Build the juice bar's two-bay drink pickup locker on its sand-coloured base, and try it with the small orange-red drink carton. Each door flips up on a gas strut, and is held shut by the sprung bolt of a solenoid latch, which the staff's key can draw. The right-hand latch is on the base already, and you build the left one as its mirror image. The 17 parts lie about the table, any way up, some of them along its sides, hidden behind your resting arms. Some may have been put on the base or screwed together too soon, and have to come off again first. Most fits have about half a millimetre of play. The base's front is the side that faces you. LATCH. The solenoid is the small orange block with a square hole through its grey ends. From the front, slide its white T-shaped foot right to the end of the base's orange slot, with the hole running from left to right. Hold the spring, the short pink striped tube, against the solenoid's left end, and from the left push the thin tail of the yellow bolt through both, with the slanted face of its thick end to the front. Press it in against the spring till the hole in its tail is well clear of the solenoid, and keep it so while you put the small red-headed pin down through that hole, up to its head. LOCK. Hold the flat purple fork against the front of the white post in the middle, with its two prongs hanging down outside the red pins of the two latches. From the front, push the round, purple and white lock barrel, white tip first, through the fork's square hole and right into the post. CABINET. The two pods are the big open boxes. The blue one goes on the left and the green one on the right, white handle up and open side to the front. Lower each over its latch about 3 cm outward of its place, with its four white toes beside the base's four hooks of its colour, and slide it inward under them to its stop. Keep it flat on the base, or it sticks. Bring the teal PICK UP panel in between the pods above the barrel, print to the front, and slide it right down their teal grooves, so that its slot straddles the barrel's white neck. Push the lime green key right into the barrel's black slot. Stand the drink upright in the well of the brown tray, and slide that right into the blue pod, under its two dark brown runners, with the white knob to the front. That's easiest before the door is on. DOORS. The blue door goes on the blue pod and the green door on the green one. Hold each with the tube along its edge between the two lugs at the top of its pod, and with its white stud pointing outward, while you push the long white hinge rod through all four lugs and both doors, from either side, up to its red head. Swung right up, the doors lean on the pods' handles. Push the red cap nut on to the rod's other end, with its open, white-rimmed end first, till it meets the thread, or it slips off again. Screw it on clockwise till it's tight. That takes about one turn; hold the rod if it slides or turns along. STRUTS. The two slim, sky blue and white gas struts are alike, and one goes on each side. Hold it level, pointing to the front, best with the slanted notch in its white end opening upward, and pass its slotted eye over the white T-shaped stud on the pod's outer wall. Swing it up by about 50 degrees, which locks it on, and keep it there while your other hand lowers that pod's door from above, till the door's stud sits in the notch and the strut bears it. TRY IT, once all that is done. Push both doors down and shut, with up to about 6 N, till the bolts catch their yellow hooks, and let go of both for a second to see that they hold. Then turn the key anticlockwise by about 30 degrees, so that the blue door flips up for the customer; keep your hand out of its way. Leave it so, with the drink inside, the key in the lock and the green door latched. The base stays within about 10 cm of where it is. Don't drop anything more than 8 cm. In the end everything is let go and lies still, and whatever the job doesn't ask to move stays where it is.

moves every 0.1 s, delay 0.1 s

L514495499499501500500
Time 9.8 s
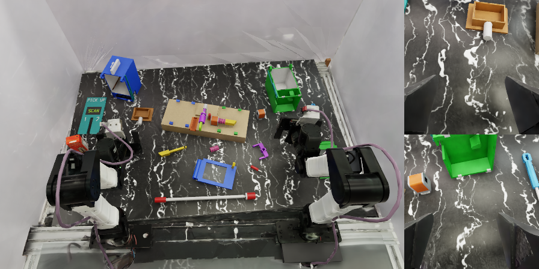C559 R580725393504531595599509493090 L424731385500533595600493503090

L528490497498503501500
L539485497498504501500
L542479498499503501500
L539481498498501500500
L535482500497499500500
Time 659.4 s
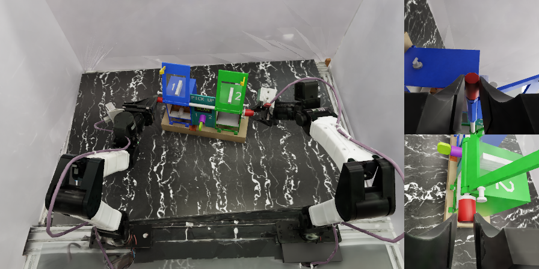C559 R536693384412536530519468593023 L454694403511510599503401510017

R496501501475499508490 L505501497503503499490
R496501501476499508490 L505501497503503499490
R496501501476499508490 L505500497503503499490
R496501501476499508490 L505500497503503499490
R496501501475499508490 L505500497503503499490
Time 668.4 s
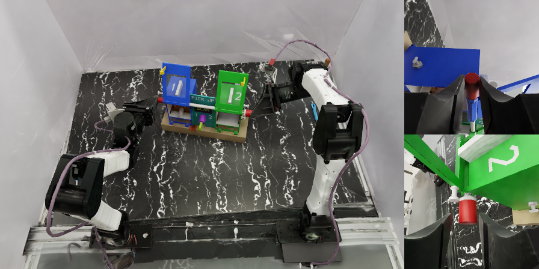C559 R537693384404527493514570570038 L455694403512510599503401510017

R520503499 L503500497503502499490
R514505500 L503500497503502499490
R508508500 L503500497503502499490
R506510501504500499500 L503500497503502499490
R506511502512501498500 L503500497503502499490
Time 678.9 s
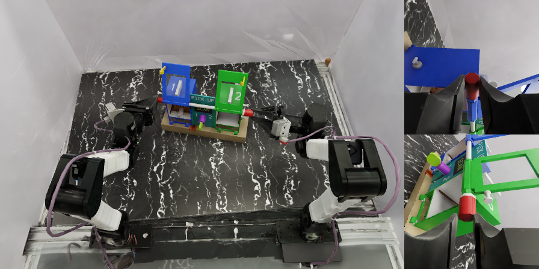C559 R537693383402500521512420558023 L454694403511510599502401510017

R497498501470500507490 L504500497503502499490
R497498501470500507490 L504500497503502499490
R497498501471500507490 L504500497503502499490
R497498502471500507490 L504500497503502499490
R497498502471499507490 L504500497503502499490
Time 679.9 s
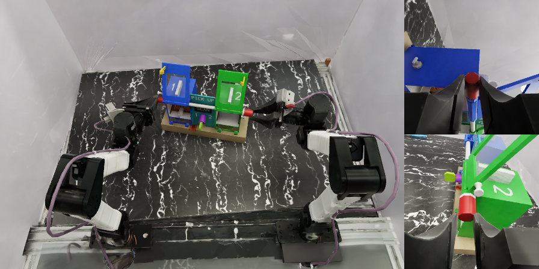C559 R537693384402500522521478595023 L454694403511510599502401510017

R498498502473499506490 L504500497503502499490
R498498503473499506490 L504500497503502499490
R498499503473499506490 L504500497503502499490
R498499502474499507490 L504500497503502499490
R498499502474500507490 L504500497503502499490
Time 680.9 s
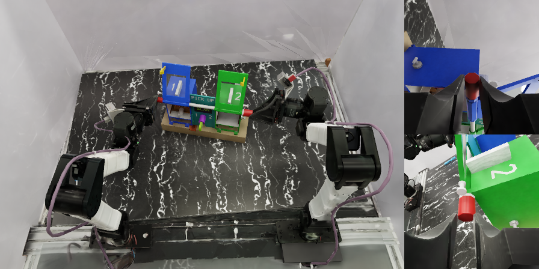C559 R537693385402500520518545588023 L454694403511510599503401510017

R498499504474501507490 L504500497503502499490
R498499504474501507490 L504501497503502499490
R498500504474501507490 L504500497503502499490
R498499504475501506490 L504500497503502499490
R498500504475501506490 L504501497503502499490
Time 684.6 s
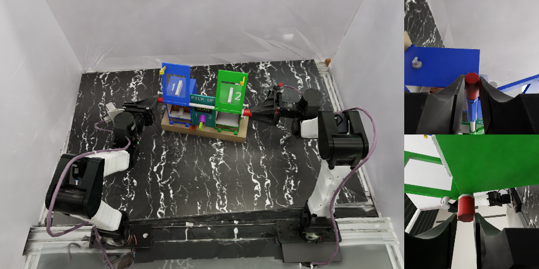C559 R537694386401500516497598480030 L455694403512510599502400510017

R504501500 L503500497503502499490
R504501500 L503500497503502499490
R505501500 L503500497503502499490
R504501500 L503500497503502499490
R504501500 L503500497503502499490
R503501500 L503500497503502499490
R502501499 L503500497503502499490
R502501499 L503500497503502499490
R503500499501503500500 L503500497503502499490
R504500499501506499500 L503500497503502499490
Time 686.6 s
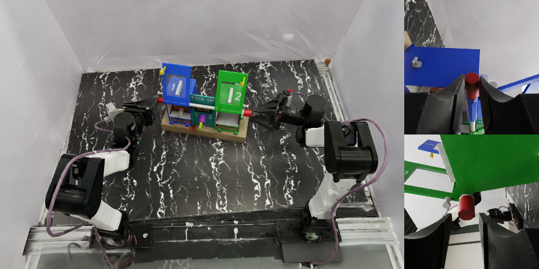C559 R539695386408504538496598480038 L455694403512510599503400509017

R506501499500514497500 L503500497503502499490
R505502498499514497500 L503500497503502499490
R505501498500514497500 L503500497503502499490
R505501498500514496500 L503500497503502499490
R505502498500513496500 L503500497503502499490
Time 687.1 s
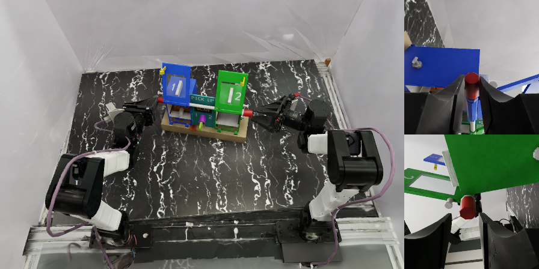C559 R541694386414506550495598480038 L455694403512510599503400509017

R505502498500513496500 L503500497503502499490
R505503498499513496500 L503500497503502499490
R505504497499513497500 L503500497503502499490
R503504497499510497500 L503500497503502499490
R501504497500507497500 L503500497503502499490
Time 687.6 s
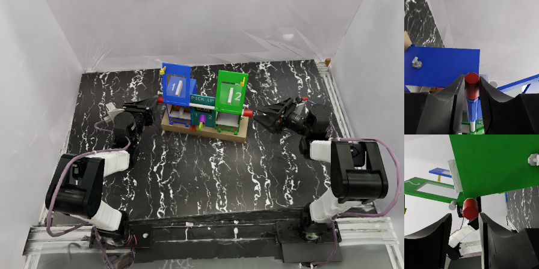C559 R543694386423508563494598480038 L455694403512510599503400509017

R499504497500504498500 L503500497503502499490
R498504495 L503500497503502499490
R497503494 L503500497503502499490
R497503493 L503500497503502499490
R497501494 L503500497503502499490
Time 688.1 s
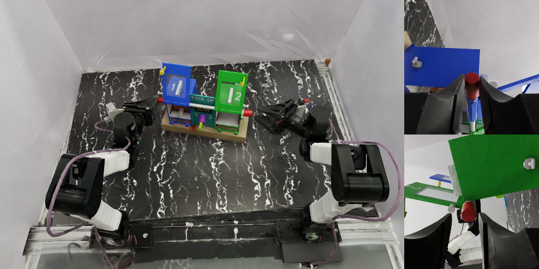C559 R544695386425510566495598479038 L455694403512510599503400509017

R499500497 L503500497503502499490
R499500499 L503500497503502499490
L503500497503502499490
L503500497503502499490
L503500497503502499490
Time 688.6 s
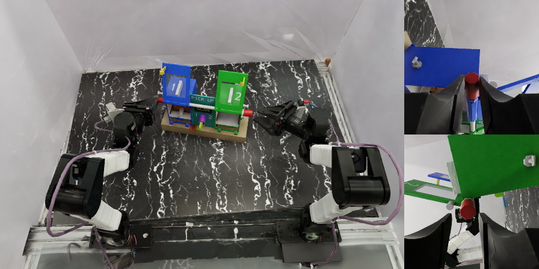C559 R543695385425510566496598481038 L455694403512510599503400509017

L503500497503502499490
L503500497503502499490
L503500497503502499490
R496500500501499500500 L503500497503502499490
R492500501502499500500 L503500497503502499490
R493500501 L503500497503502499490
R493500503503500499500 L503500497503502499490
R494500505504501499500 L503500497503502499490
R494499505504501499500 L503500497503502499490
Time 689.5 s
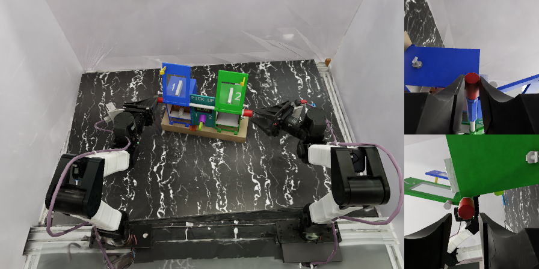C559 R540695385425510565497598481038 L455694403512510599503400509017

R493499505505501500500 L503500497503502499490
R493500506505501500500 L503500497503502499490
R493500507505501500500 L503500497503502499490
R495501506503501500500 L503500497503502499490
R499500505503501500500 L503500497503502499490
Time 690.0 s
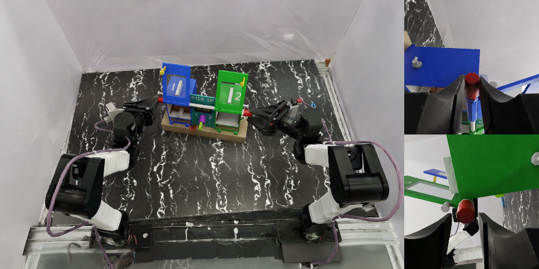C559 R537695385424508565497599484038 L455694403512510599503400509017

R501499505 L503500497503502499490
R501499504 L503500497503502499490
R501500504502501500472 L503500497503502499490
R501500504502501500472 L503500497503502499490
R501500504502501500479 L503500497503502499490
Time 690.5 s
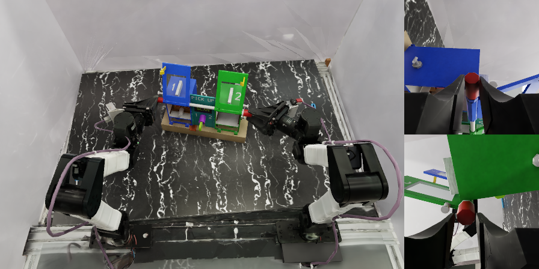C559 R537695386425507565497599485023 L455694403512510599503400509017

R501500503501501500488 L503500497503502499490
R501500503500501500488 L503500497503502499490
R500500503500501500488 L503500497503502499490
R501500503 L503500498503502499490
R500500502 L503500498503502499490
R501500502 L503500497503502499490
R500500502 L503500498503502499490
R500500502 L503500498503502499490
R500501502 L503500497503502499490
R501500502 L503500497503502499490
R501501502 L503500497503502499490
R500500502 L503500497503502499490
R500500502 L503500497503502499490
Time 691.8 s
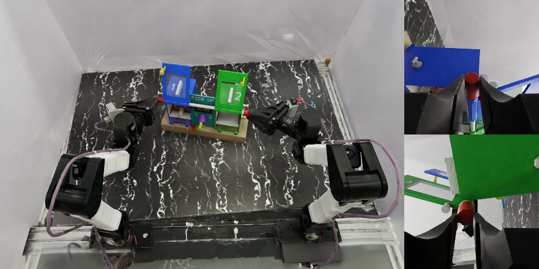C559 R537694386425506565497599487023 L455694403512510599502400509017

R500501502 L503500498503502499490
R501501502 L503500498503502499490
R500501502 L503500497503502499490
R500501502 L503500497503502499490
R500501502 L503500498503502499490
R500501501493501501490 L503500498503502499490
R501501500487501502490 L503500497503502499490
R500502500481501503490 L503500497503502499490
R500502499476501503490 L503500498503502499490
R501502499474501504490 L503500498503502499490
R502502499473501505490 L503500498503502499490
R502502499472501506490 L503500498503502499490
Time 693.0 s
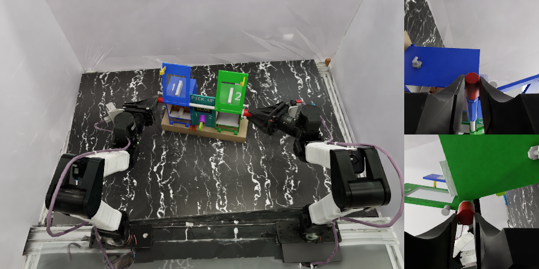C559 R537695386425515564496596472023 L455694403512510599503400509017

R502502499470501507490 L503500498503502499490
R501502498469501507490 L503500498503502499490
R501503498467501508490 L503500498503502499490
R502503498466502509490 L503500498503502499490
R502503497465502509490 L503500498503502499490
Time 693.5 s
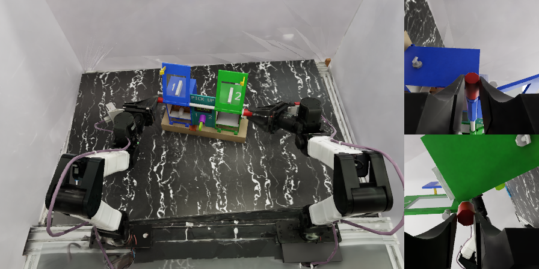C559 R537695386424527559495588453024 L455694403512510599503400509017

R502502497465503510490 L503500498503502499490
R502502497464503510490 L503500498503502499490
R501502496465503510490 L503500498503502499490
R501502496465503510490 L503500498503502499490
R501502496465503510490 L503500498503502499490
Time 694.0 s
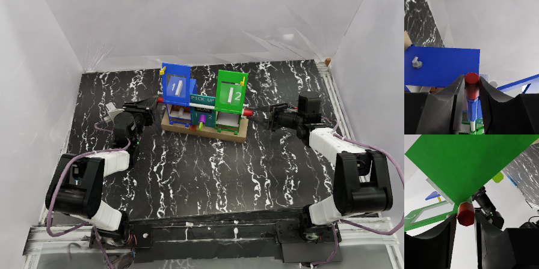C559 R537695386423539550490571430025 L455694403512510599503400509017

R502502496465503510490 L503500498503502499490
R501502496466502510490 L503500497503502499490
R501502495467502509490 L503500498503502499490
R501501495468502509490 L503500498503502499490
R501501495468502508490 L503500498503502499490
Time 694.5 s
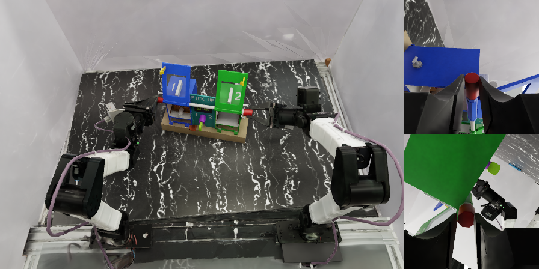C559 R537696386420547538486547413024 L455694403512510599503400509017

R501500495468502508490 L503500498503502499490
R501499495468503508490 L503500498503502499490
R501499495467503508490 L503500498503502499490
R501499494467504509490 L503500498503502499490
R501499495471504508490 L503500498503502499490
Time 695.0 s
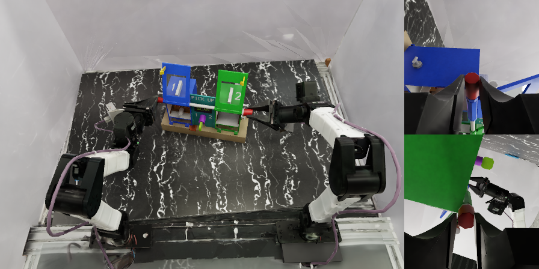C559 R536696385418551526486527405024 L455694403512510599502400509017

R501498495477504507490 L503500498503502499490
R501498495480505506490 L503500498503502499490
R501498495482505506490 L503500498503502499490
R501497496483504506490 L503500498503502499490
R501497496484504505490 L503500498503502499490
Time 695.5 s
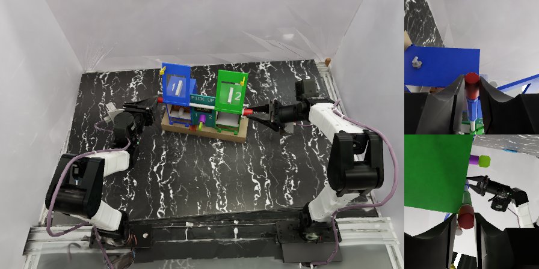C559 R536697385417552522485517403025 L455694403512510599502400509017

R501497496485504505490 L503500498503502499490
R501497496488503504490 L503500498503502499490
R501497496491503504490 L503500498503502499490
R501497497495501503490 L503500498503502499490
R501497497 L503500498503502499490
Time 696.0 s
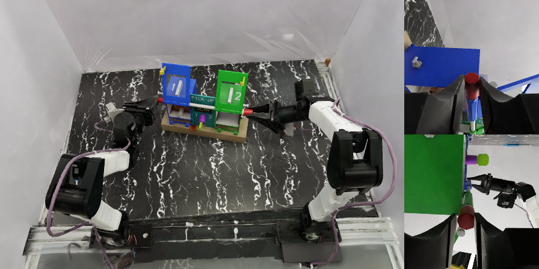C559 R536697385417553518482505402025 L455694403512510599502400509017

R501497498 L503500498503502499490
R501496498 L503500498503502499490
R501496498502499501523 L503500498503502499514
R501496498502499501523 L503500498503502499513
R501496499503499501521 L503500498503501499512
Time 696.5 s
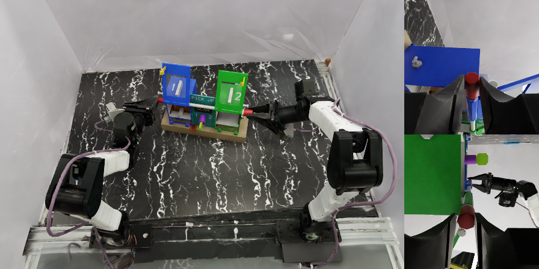C559 R537697384416552517480501402035 L457694402516509598503400509024

R498498501506498499500 L484502504502493499500
R497499501506498498500 L484501504502493499500
R497500501506498497500 L485501503501493500500
R497500501506498498500 L485501504501493500500
R498500502505499498500 L486501504500493500500
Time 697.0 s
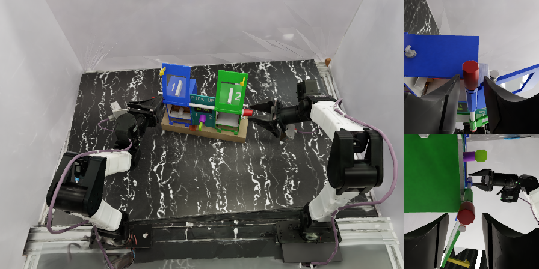C559 R538696384415550517480499402047 L460694401520507598503400507030

R499500502504499498500 L486501504500494500500
R499501501502500498500 L485501489499494500500
L484501474499495501500
L486499474499496501500
R509501497 L479499475498497506500
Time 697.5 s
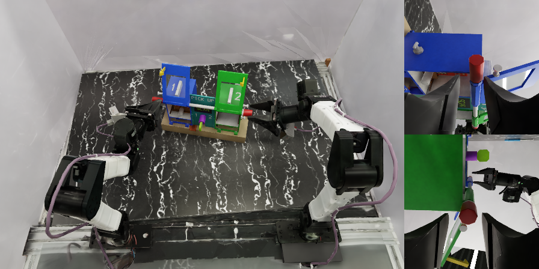C559 R537696385416551518481503402047 L457695395519507598502400506030

R518501495 L472506479496498512500
R519501494 L473515481494499512500
R525500493 L473521480492502516500
R527498492 L474525480490505519500
R522497493 L480524483490505517500
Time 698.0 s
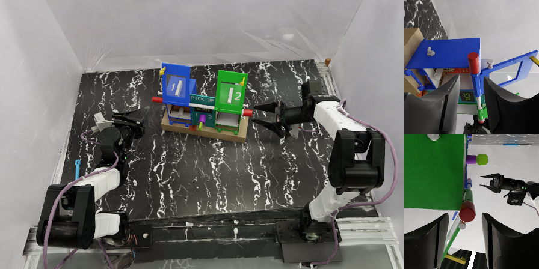C559 R543697383417552519481506402047 L446695389515510598515401508030

R515497495498499502500 L477525481490506518500
R506498495497499503500 L477528479489507520500
R502498496496499503500 L483527481490507516500
R502499498496500504500 L477527479490506518500
R502498499496501504500 L478527477490508519500
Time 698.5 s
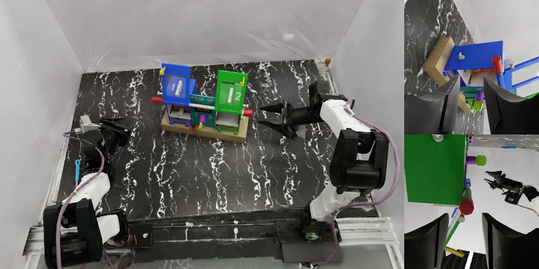C559 R546696382417553519482508402047 L435700384514519597533407514030

R502498500496501504500 L482524480490507516500
R503499500496501503500 L478523479491506517500
R503499500496501503500 L478523478490508519500
R502501501497500502500 L482517482492507516500
R500502500 L476515481492507518500
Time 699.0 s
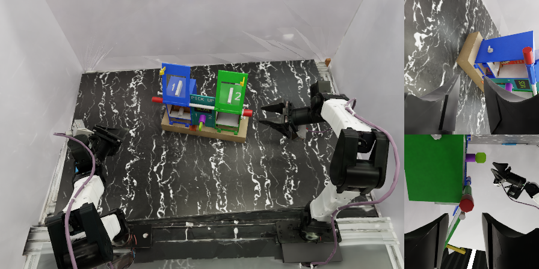C559 R547696382416551518481504402047 L424710376513534593554418522030

L475512481493508519500
L479507485495508516500
L475509484495507518500
L476512482494509519500
L480509485494508516500
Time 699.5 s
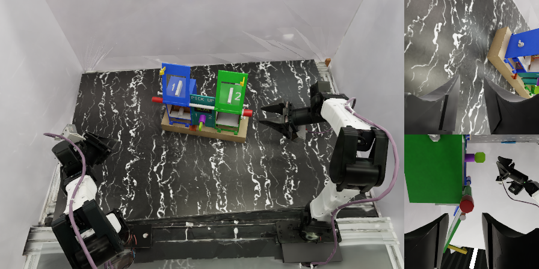C559 R547696382416551517482503402047 L415714370510542590568431524030

L475511483493507517500
L475513482492508518500
L480510485493508515500
L475512483493507516500
L474513482493508517500
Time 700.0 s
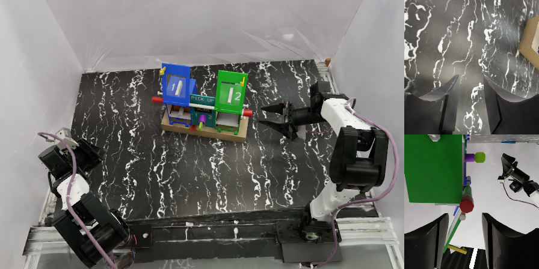C559 R547696382416551517482503402047 L404720364505550587582449525030

L479510485494507514500
L475511483493507516500
L474510483493509518500
L477507486494507515500
L475509484494506515500
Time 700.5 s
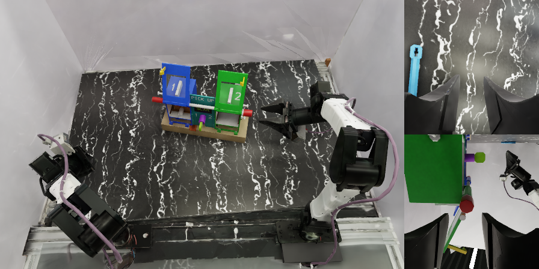C559 R547696382416551517482503402047 L393726357498557582593471523030

L478508486494507514500
L477509486494506514500
L482505489495504510500
L485503491495504509500
L486502492496503508500
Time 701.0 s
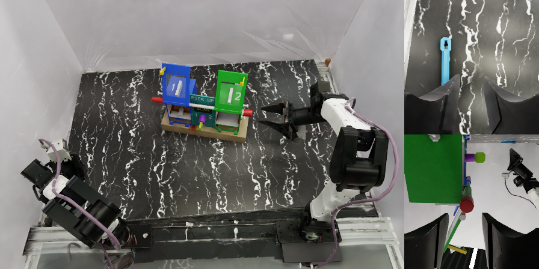C559 R547696382416551517482503402047 L387729353494560580597485519030

L485503492495502507500
L486503492495502506500
L487501494496501506500
L487500494496501506500
L488500494497501505500
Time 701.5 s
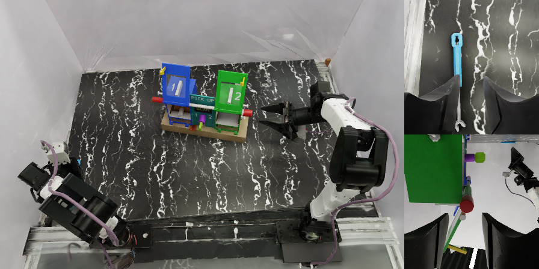C559 R547696382416551517482503402047 L383731350492562578599494516030

L488501494497500505500
L489500495497500504500
L492498497498500503500
L494498498
L495498499
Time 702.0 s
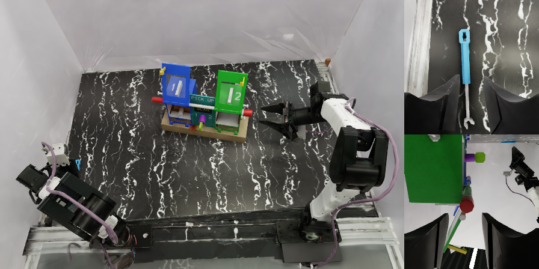C559 R547696382416551517482503402047 L381732349490563577599499514030

L496498499
L496498499
L497497499
L498498499
L501500498
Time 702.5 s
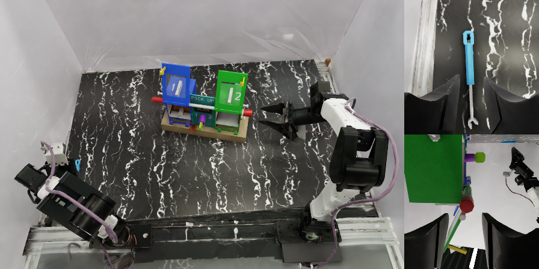C559 R547696382416551517482503402047 L379731349488563577599501514030

L503502497
L502502498
hold
hold
hold
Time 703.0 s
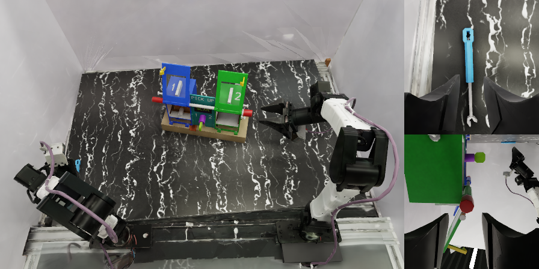C559 R547696382416551517482503402047 L379732348489564576599499515030

hold
hold
hold
L499499501
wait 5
L499508505
L498514508500499500500
L497518511
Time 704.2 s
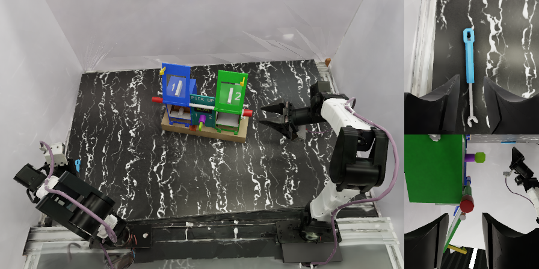C559 R547696382416551517482503402047 L379733349489564576599499515030

L498515510
L500513509
L502513506
L504514505
L505514504
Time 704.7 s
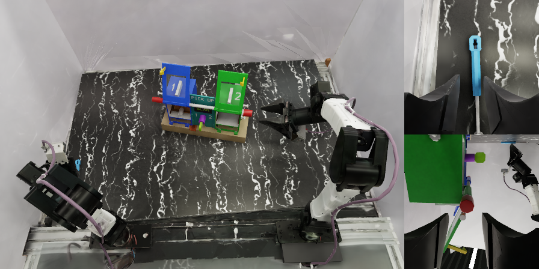C559 R547696382416551517482503402047 L376737352488564576599501515030

L505511502
L505511502
L506511502
L507511502
L508510501
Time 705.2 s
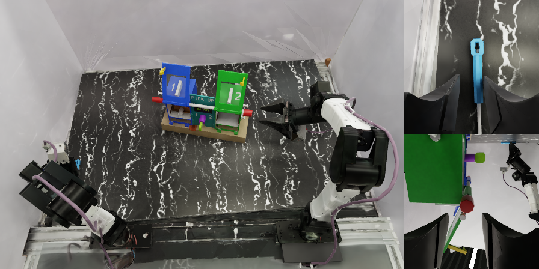C559 R547696382416551517482503402047 L375739354487563576599501515030

L508507499
L508507498
L509507497499498497500
L509507497499498497500
L508506498
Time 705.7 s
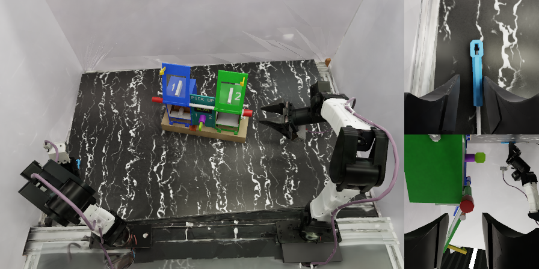C559 R547696382416551517482503402047 L376740354487563576599501516030

L506505498499499498470
L506504497499500498470
L504504497499500499481
L504504496498500499489
L504504496498500498489
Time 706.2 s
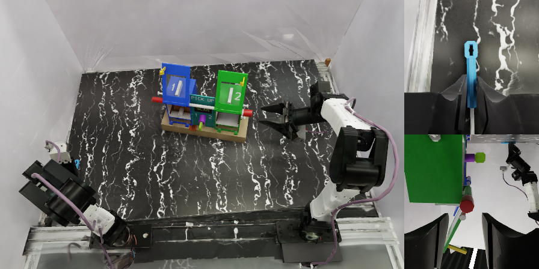C559 R547696382416551517482503402047 L376740355487562577599501516011

L504504496498500498489
L504504496
L504504496
L504504496
L504504496
L503504496
L503504497
L503504497
L502503497
L502503498
L502503498
L503503498
L502503498
L502503498
L502503498
L502503498
L502503498
L502503498
L503490498
L503476498
L508465503499500496490
L506454511501501495490
